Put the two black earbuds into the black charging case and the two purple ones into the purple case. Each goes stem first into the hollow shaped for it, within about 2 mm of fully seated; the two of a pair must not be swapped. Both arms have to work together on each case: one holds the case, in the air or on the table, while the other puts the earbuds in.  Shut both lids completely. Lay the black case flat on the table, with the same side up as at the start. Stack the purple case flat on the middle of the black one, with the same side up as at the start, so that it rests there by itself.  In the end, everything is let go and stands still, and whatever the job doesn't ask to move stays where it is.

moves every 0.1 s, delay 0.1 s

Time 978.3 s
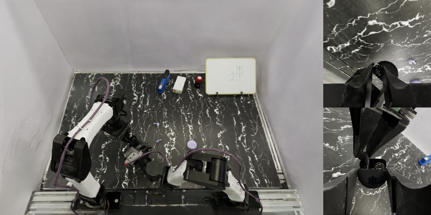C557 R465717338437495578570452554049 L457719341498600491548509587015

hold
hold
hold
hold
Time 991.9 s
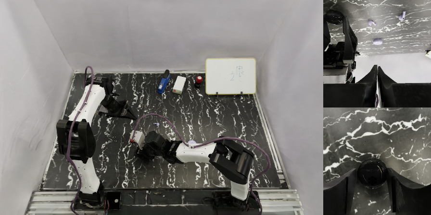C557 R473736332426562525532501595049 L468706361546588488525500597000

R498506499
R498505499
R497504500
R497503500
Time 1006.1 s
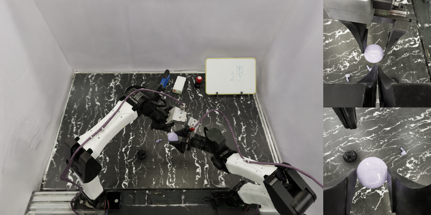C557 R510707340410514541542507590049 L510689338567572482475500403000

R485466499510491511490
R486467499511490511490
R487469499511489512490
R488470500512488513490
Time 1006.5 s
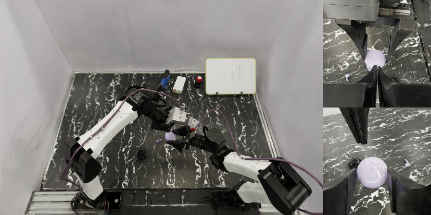C557 R507703340407505535535505593049 L510689338567572482475500403000

R490471500511490512490
R493472501510493510490
R497473503509496508490
R499476504507498506490
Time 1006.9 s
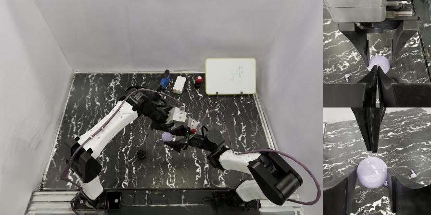C557 R504701338404496527527504596049 L510689338567572482475499403000

R500482505505499504490
R500485506504499503490
R500488506504500502490
R500491504503500501490
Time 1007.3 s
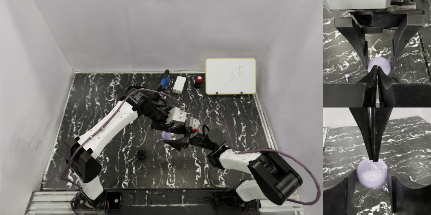C557 R504697339404492525525501597049 L510689338567572482475499403000

R500497501
hold
hold
hold
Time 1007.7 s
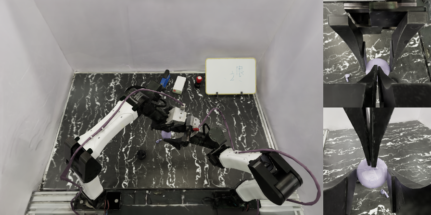C557 R504696339404490525525499597049 L510689338567572482475499403000

L496503502500499499500
L492505504500499498500
L491507504
L490508502
L491505502
L492502501501501496500
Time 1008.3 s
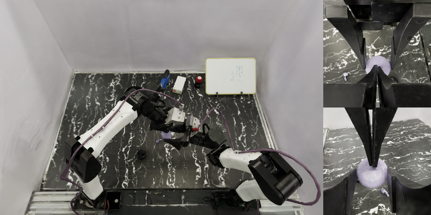C557 R504696339404491525525500597049 L508692338567572482476498403000

L493500500502501496500
R500497500 L492501500502500497500
R500496500 L491501500502500497500
R500496500 L490502500
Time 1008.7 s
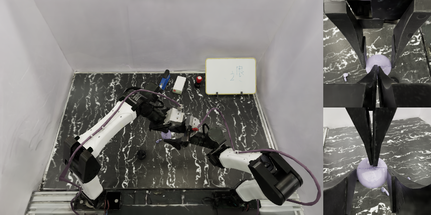C557 R504697339403492525525500597049 L508693339568571482475499403000

R500496500 L489503501
R500496500 L488505501
R500496500 L487504501
R500496500 L486503501
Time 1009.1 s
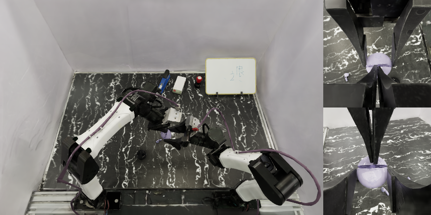C557 R504697339403492525525500597049 L507692339569570482475500403000

R500496500 L487502501
R500496499 L488501499
R499497499 L489500497
R499498499 L490499496
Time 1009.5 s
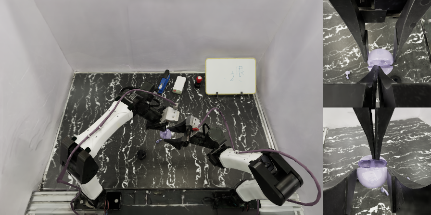C557 R504697339404492525525500597049 L505693340569570483476501403000

R499498499 L489495497
R499498499 L487492497
L486488497
L486486497
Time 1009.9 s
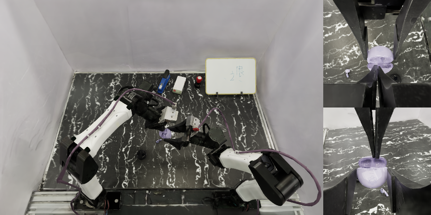C557 R504695339404490525525499597049 L503692341569571483476500403000

R499504500 L489487497
R499509500496500498490 L492490498
R500510501496500498490 L494494497
R500510500496500498490 L495495498
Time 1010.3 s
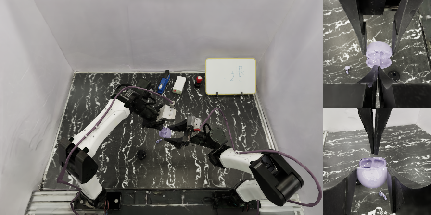C557 R504694339404488525525497597049 L501690341568571483476500403000

R500509501496500498490 L496495498
R499509500496500498490 L496495499
R500509500496500498490 L497495499
R500507500497500499490 L498495498
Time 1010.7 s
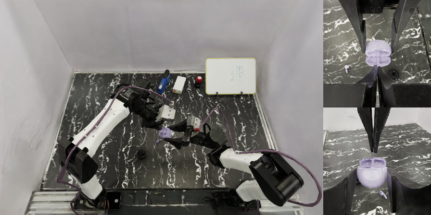C557 R504694339404489525525497597049 L500690341568571483476499403000

R500505501 L500495497
R500504500 L500495497
L500497498
hold
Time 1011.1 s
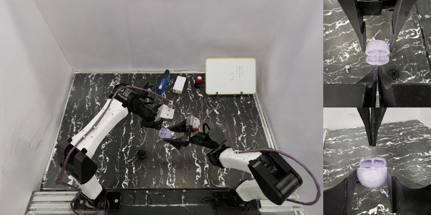C557 R504696339404491525525499597049 L500689340569570483475500403000

hold
L500502500
L500502500
L500502500
L500502500
L500502500
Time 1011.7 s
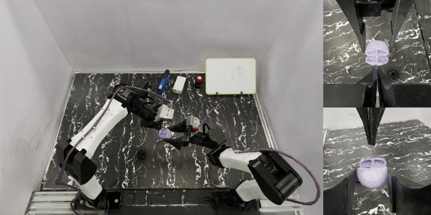C557 R504696339404490525525500597049 L500688340569570483475501403000

L500502500
L500502500
hold
L500502500
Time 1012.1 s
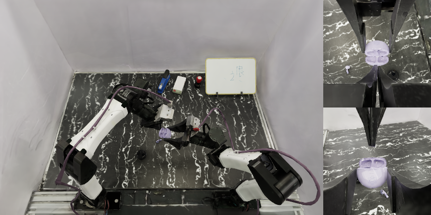C557 R504696339404490525525499597049 L500688340569570483475501403000

L500502500
L500502500
L500502500
hold
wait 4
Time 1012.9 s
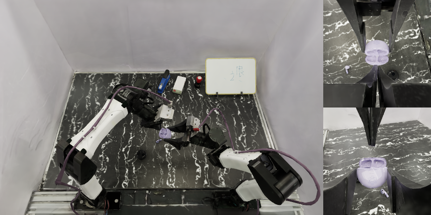C557 R504696339404490525525499597049 L500688340569570482475500403000

hold
R500500495500499501490 L493494509500497507540
R499500489500499502490 L486487516501494514540
R499499489 L485490528503492520540
R499497493 L485500535504491525511
R498493497502500502490 L485520534503491527507
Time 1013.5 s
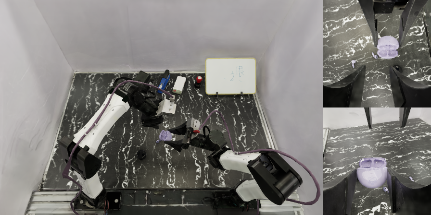C557 R504698337404491525525501597049 L500684346565575488478503402043

R499492499502500502490 L487534533502492527500
R499493498 L488538530502492525500
R499493498 L492538528502494523500
R499494498 L495537528502495521500
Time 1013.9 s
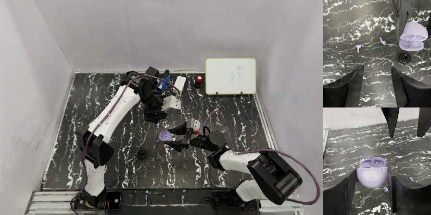C557 R504697337404490525525501597049 L498693356548588492485500401047

R500494498 L497539527501496520500
R500494499 L497542524501497519500
R500496500 L497543521502497518500
L497543520503498517500
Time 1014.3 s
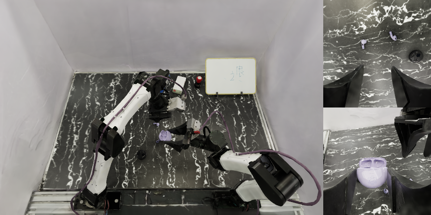C557 R504696337404489525525500597049 L498706363533594492487496401047

L497528516503498512500
L499530517504498512500
L500532519505499512500
L501535520507499513500
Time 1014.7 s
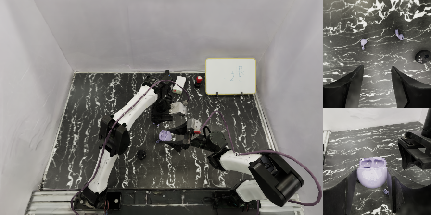C557 R504696337404488524525500597049 L498717366522597492489494401047

L502530517506500511500
L501527515506500510500
L499523512506499509500
L498522511505499509500
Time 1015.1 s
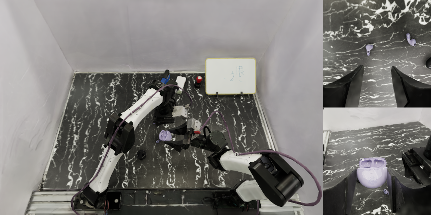C557 R504696337404488524525500597049 L499726370514599494488496401047

L498522508504499509500
L497522506503500509500
L497520505502500509500
L496517504502500508500
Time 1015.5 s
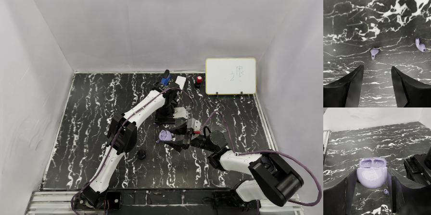C557 R504696337404488524525500597049 L499731372511599498488499401047

L496516503502500508500
L497514504502500507500
L497514504502499507500
L496512502502499507500
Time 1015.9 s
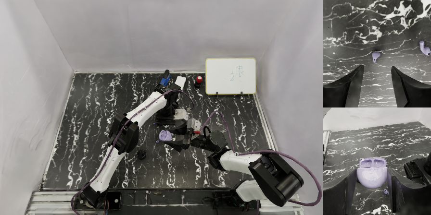C557 R504696337404488524525500597049 L499734373508600498488499401047

L496510502502499506500
L497505502502500505500
L496505501501500505500
L496504500501500505500
